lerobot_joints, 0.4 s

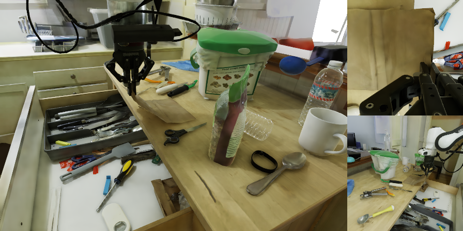R joints -11 -7 -5 -135 -1 129 -91, 465 -137 90, 0 0 -100, -97 26 0, 9. Camera 190 -602 307, 60 64 -48, 74 -67 5
{"j1.pos": -10.9, "j2.pos": -6.7, "j3.pos": -5.3, "j4.pos": -135.4, "j5.pos": -0.9, "j6.pos": 129.0, "j7.pos": -91.0, "grip.pos": 10}

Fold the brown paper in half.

{"j1.pos": -10.8, "j2.pos": -7.4, "j3.pos": -5.3, "j4.pos": -135.6, "j5.pos": -1.0, "j6.pos": 128.4, "j7.pos": -90.7, "grip.pos": 0}
